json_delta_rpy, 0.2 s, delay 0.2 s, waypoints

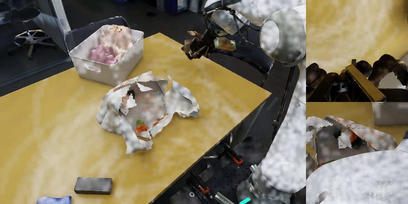R 617 -176 169, 36 36 -86, 8 91 41, 63. Camera -21 495 746, 59 -38 -71, -55 -84 0

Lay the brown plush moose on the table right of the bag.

{"arm": {"position": {"x": 14.4, "y": -2.2, "z": -101.1}, "rotation": {"roll": 0.0, "pitch": 1.3, "yaw": 2.5}, "grip": 0.28}}
